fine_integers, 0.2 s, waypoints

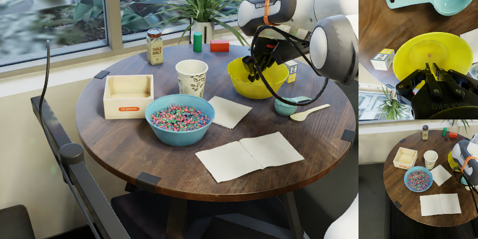R 755 -107 46, 29 10 -95, -31 95 0, 17. Camera -415 506 759, 79 -26 -55, -31 -95 0
75482,-10727,4616,-4410,28037,724,1654

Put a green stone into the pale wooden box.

71876,-2975,13078,-4332,28152,650,1606
